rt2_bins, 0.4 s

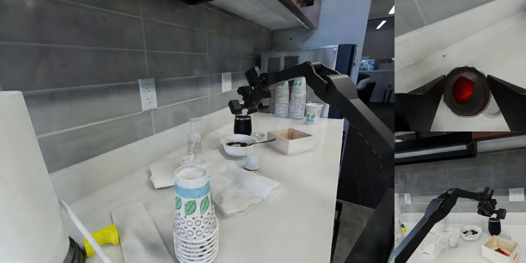R 603 -258 130, 69 -29 -66, -39 -92 0, 63. Camera 48 534 342, 71 -64 -29, -68 -74 -5

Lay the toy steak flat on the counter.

0 124 130 135 128 128 128 76
